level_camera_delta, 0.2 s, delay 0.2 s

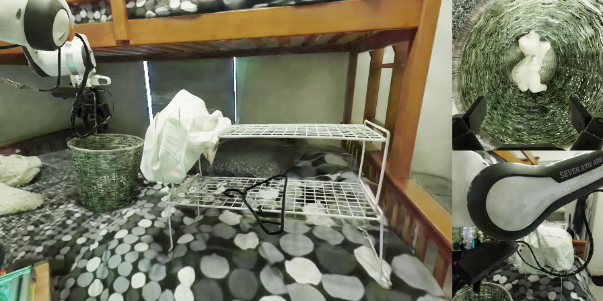R -526 203 1016, -1 99 11, 95 5 -32, 89. Camera 538, -1 29 96, 100 4 0

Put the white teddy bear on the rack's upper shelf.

R496504503499500501499
